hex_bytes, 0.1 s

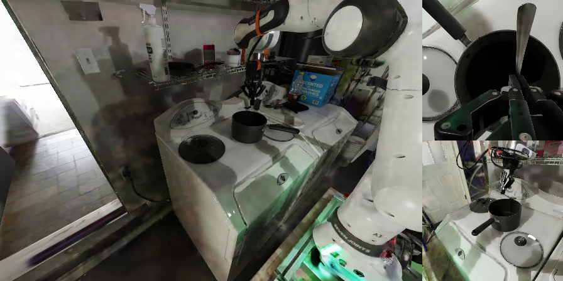R 211 292 748, 3 95 -31, -100 0 -9, 5. Camera 493, 0 58 82, 100 -1 0

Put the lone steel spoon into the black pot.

7E17FE86E800800800FFF
